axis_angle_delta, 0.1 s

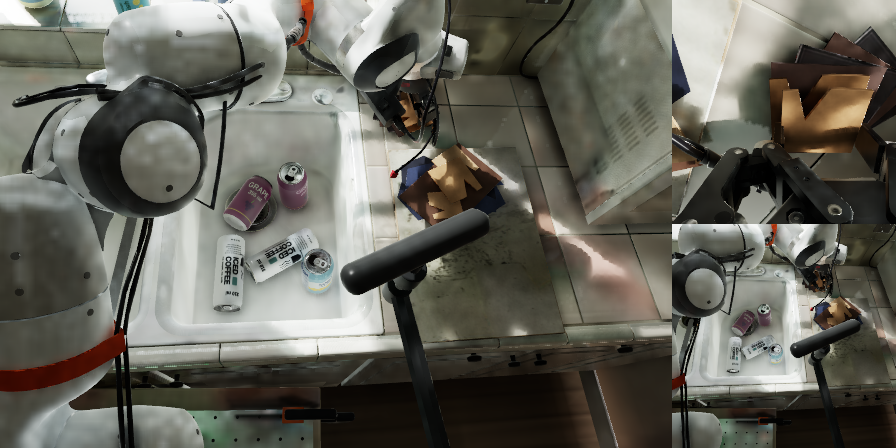R 633 -461 26, 15 -28 -95, 89 46 0, 62. Camera 29 -212 740, 42 -11 -90, -1 -99 11

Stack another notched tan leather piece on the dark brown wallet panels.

position: -0.2 -0.2 0.0; rotation: 0.03 0.96 0.27 0.5; gripper: 5.2
